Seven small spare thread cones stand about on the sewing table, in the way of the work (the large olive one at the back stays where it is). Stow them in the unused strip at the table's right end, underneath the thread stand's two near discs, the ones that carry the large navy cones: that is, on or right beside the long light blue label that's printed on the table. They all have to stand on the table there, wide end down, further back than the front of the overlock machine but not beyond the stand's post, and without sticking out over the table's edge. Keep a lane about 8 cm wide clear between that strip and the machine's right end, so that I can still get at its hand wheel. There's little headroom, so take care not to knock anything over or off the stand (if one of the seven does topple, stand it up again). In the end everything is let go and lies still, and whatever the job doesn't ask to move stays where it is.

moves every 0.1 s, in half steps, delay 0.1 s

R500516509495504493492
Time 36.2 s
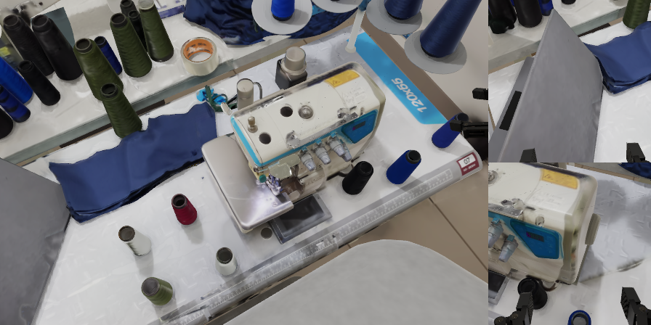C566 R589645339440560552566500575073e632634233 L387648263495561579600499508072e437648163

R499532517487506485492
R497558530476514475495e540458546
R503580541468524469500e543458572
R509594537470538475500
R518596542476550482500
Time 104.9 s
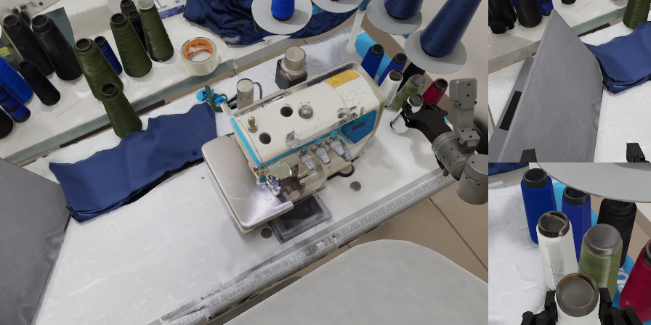C566 R597701379488542590599500513032e627646245 L387648263495561579600499508072e437648163

R505518507
R502512501500500500514
R503508499498500499513
R504508497498500499510
R504506497
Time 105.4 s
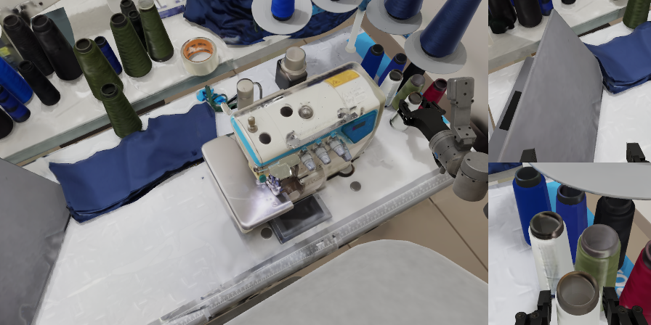C566 R597702380488542590599500513044e627647246 L387648263495561579600499508072e437648163

R503504499
R503504499
R501504498
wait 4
R502500477
R505498456
R509486425500500500529
R512474401500500500529
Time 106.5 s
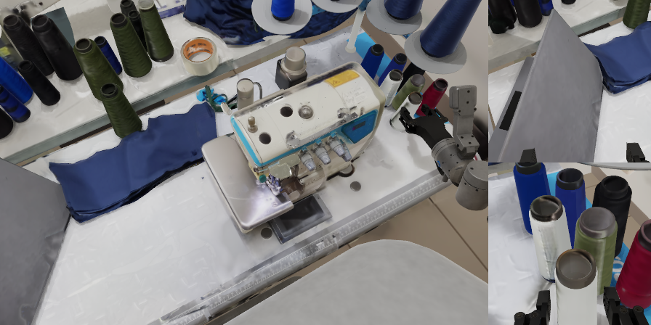C566 R598701369488542590599500513062e627642237 L387648263495561579600499508072e437648163

R515470394500500500518
R514468400
R509474429e491458431
R506482454e489474453
R503488479
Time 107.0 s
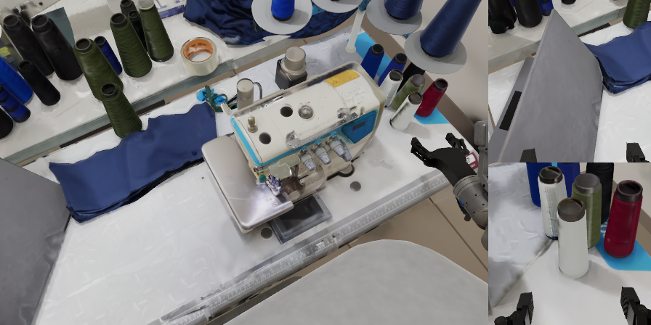C566 R601696351489543590599500513072e628633222 L387648263495561579600499508072e437648163

R501494494
R497494501
R499494502
R499494502
R499496502
R497496501
hold
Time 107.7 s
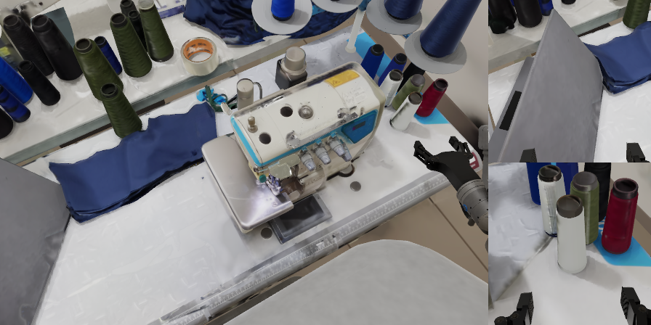C566 R601695350488542590599500513072e627632220 L387648263495561579600499508072e437648163

hold
hold
hold
hold
hold
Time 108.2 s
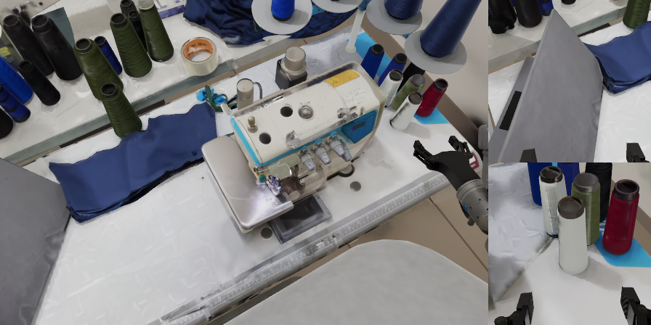C566 R601695350488542590599500513072e627632220 L387648263495561579600499508072e437648163

hold
hold
hold
hold
hold
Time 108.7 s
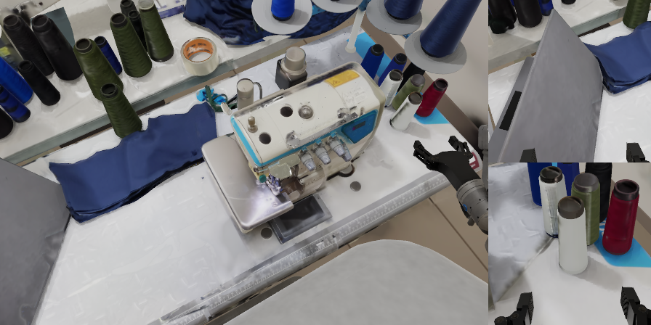C566 R601695350488542590599500513072e627632220 L387648263495561579600499508072e437648163

hold
hold
hold
hold
hold
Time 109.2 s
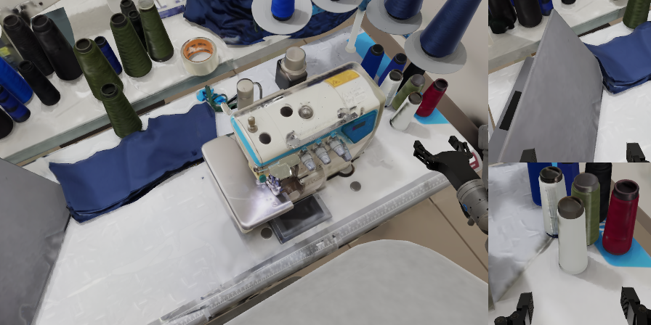C566 R601695350488542590599500513072e627632220 L387648263495561579600499508072e437648163

done
